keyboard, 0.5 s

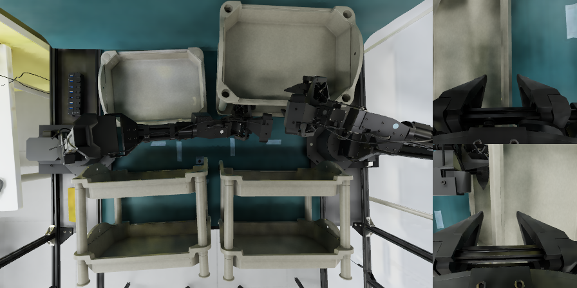R 216 608 141, -41 82 39, 4 -41 91, 50. L 153 788 141, 54 77 35, -2 43 -90, 49. Camera 857, 3 100 3, 100 -3 0

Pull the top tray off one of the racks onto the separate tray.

R> s1 x6 L> x5
